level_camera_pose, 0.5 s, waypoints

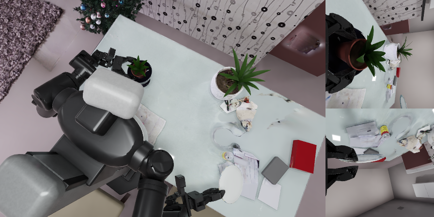R 277 952 -178, 93 28 24, 31 -94 -12, 14. L -138 1058 469, 90 41 -15, -16 -1 -99, 78. Camera 1199, 0 97 22, 100 0 0
R569738205593528524531406488014 L466764367590541485484499401078

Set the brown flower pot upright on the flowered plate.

R570738204593528523535444425000 L466757368590541485484499401037
